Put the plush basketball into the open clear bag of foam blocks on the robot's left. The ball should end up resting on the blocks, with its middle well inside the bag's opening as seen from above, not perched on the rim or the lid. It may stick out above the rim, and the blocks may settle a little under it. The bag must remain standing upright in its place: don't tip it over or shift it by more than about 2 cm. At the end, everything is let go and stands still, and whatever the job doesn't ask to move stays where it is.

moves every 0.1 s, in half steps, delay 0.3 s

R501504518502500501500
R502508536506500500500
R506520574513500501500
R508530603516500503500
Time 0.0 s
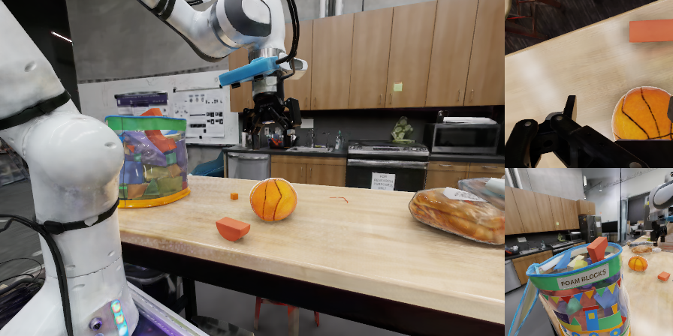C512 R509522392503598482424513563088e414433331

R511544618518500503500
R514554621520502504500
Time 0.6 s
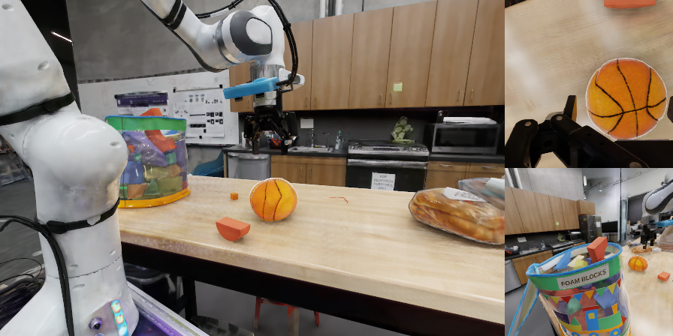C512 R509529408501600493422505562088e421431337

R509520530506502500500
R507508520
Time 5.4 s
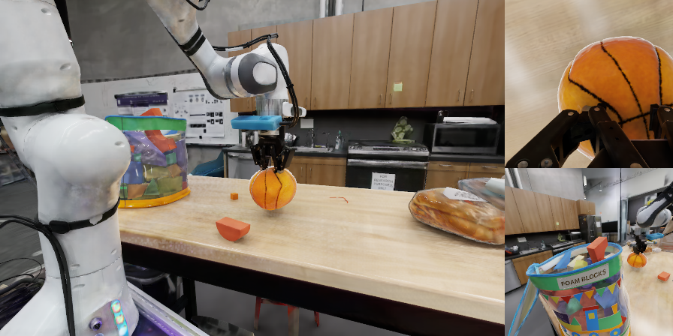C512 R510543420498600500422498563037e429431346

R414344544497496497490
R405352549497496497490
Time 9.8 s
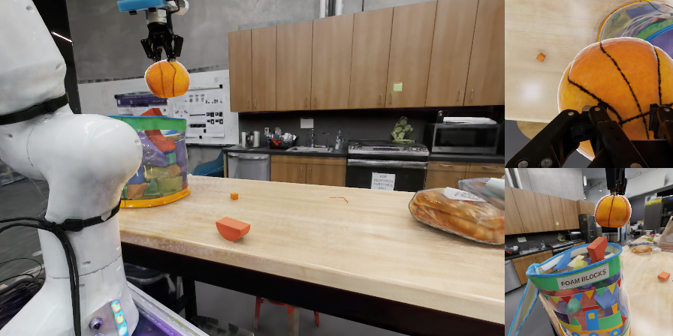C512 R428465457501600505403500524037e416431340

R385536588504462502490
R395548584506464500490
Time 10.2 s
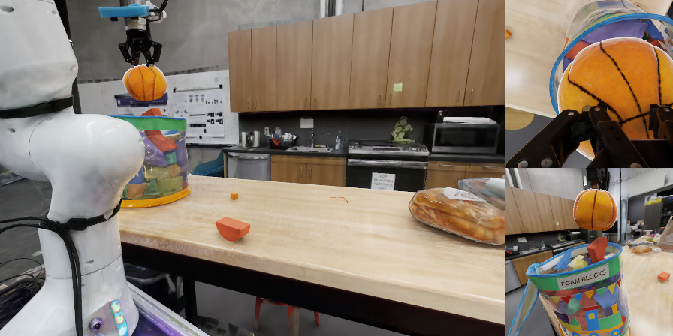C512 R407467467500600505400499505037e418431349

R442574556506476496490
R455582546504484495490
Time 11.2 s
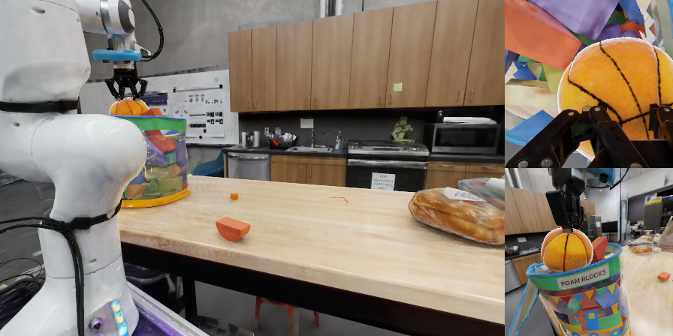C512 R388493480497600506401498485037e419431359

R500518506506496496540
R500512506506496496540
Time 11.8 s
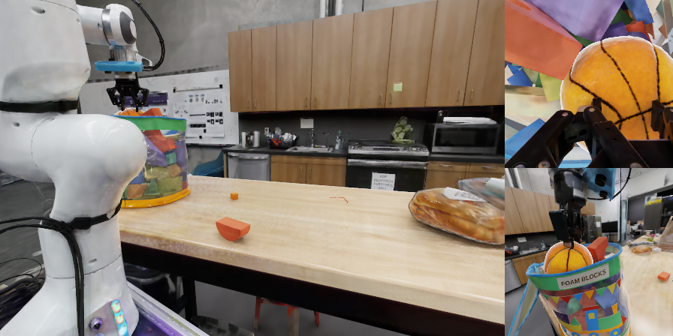C512 R388499480497600506401498486050e419431359

R500502504503496497514
hold
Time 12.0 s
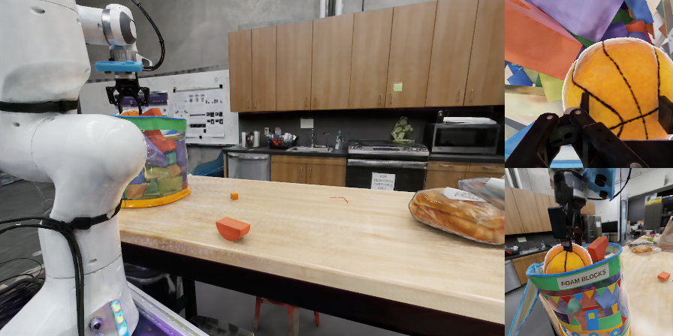C512 R388499480497600507401498485069e419431359

hold
R504500502
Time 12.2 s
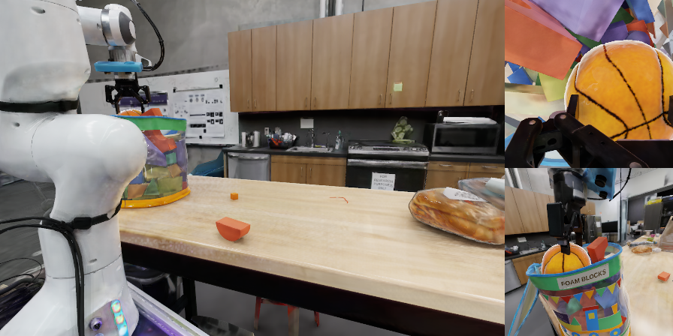C512 R388500480498600507401499485086e419431359

hold
hold
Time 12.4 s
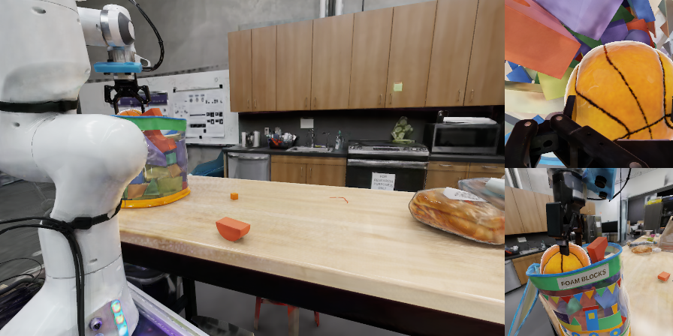C512 R387500480498600508401500484088e419431359

R501480498
R500462496
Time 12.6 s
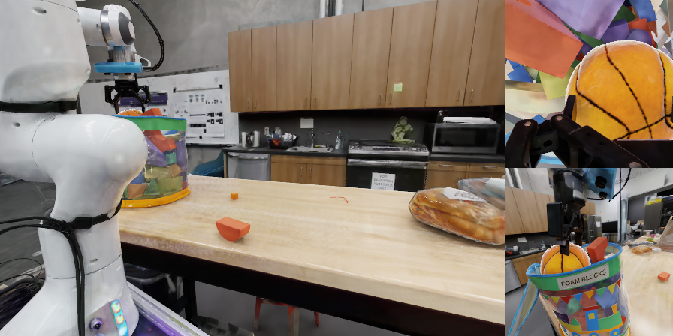C512 R388500481498600508401500484088e419431359

R500424494
R498394488
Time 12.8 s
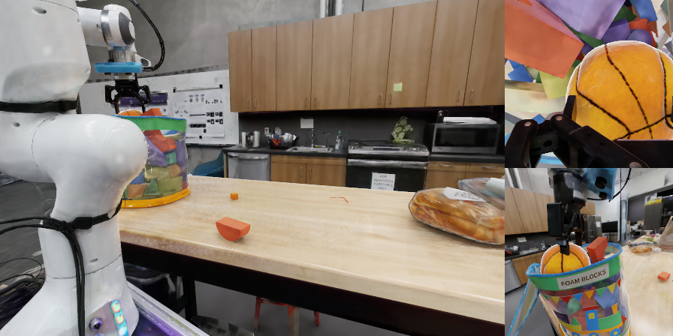C512 R388500481498600508401500484088e419431358

R499384487
R498386488
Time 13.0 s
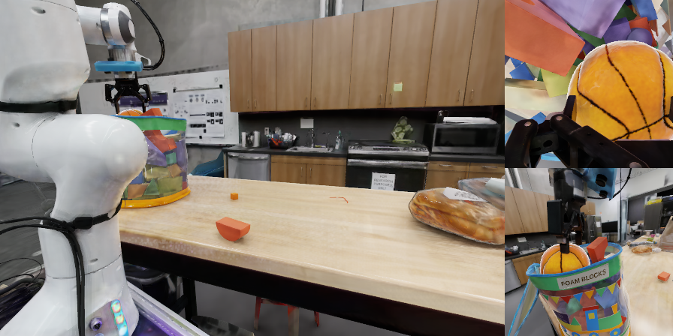C512 R388498481499600510401500484088e419431358

R499422493
R496456498
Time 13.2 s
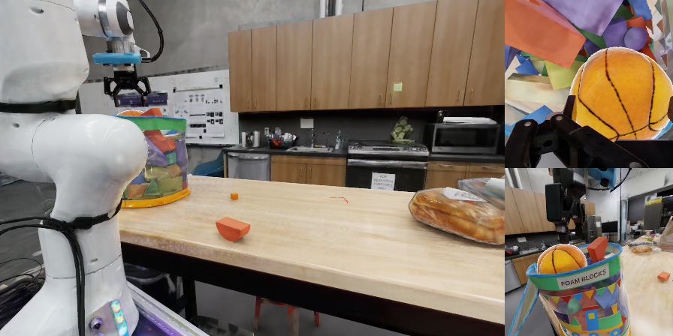C512 R388491480499599510401501484088e418431357

R497484501493500501500
R497496501493500501500
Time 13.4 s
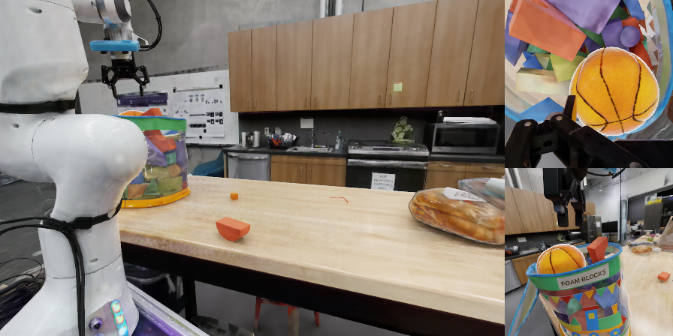C512 R388482479499599511401501484088e418431356

R497500503493500501500
R497498503493500501500
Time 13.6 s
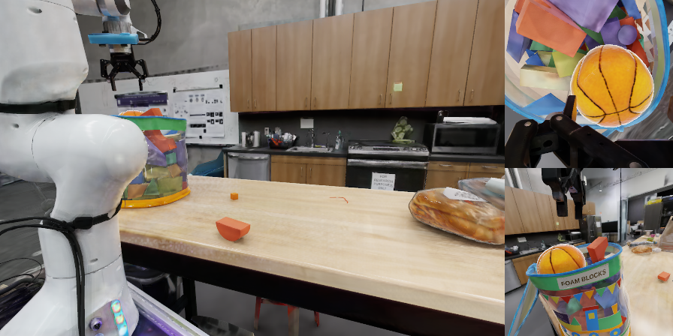C512 R388479479499599511401501484088e418431356

R496498505
R496498505
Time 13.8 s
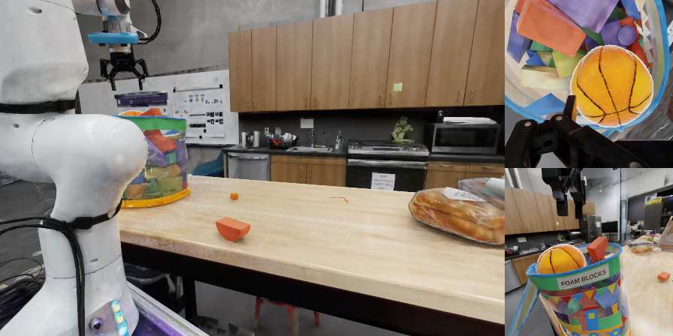C512 R388479478499599511401501484088e418431356

R497498503
R496498500
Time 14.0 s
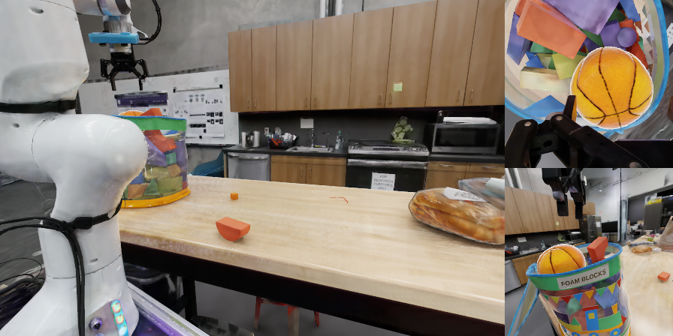C512 R389479478499600509401500484088e419431357

R496498498
R497500497
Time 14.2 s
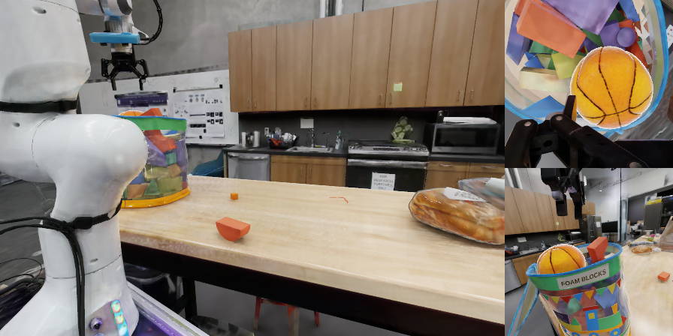C512 R389479479498600508401500483088e419431359

hold
hold
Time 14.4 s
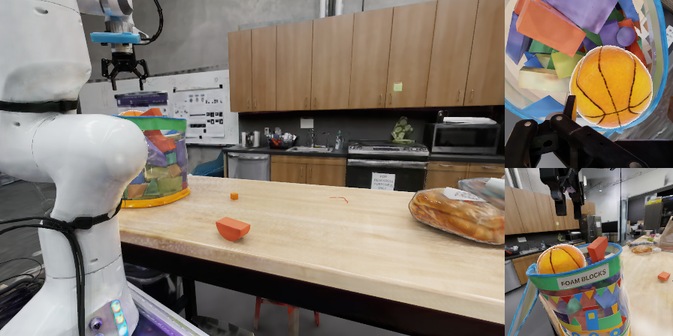C512 R388479479498600508401499483088e419431359

hold
hold
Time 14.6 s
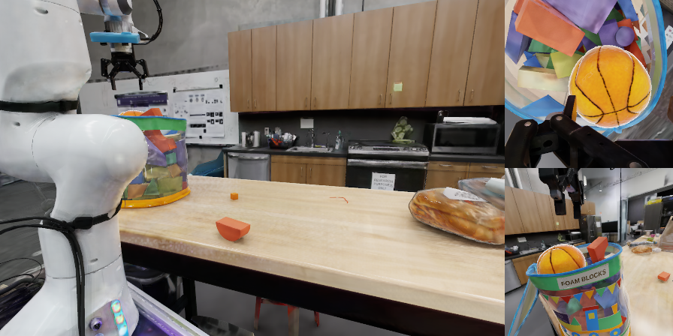C512 R388478479498600508401499483088e419431360

hold
hold
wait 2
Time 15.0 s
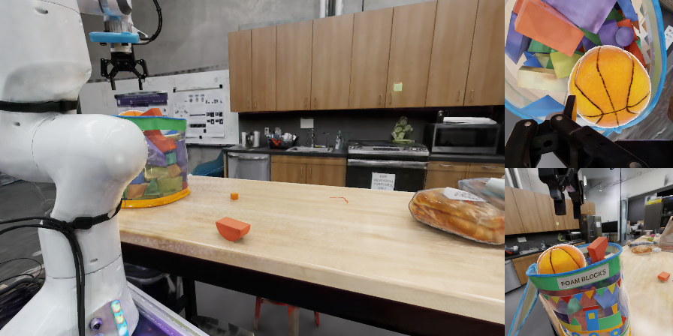C512 R388478479498600508401500483088e419431360

hold
hold
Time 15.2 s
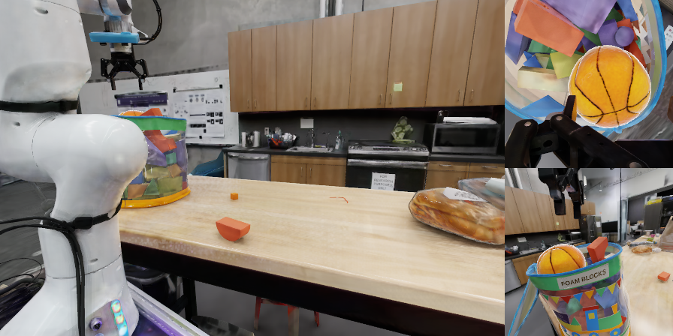C512 R388478479498600508401499483088e419431359

hold
hold
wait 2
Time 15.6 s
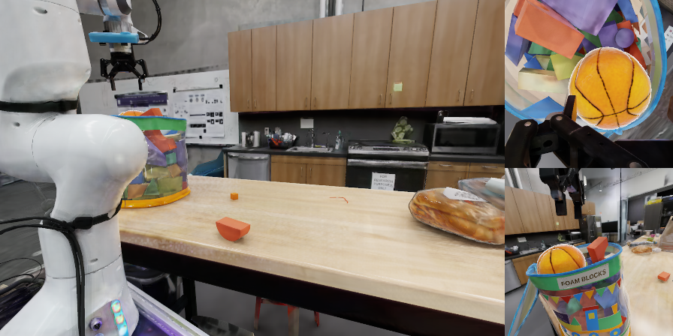C512 R388479478499600508401500484088e419431359

done
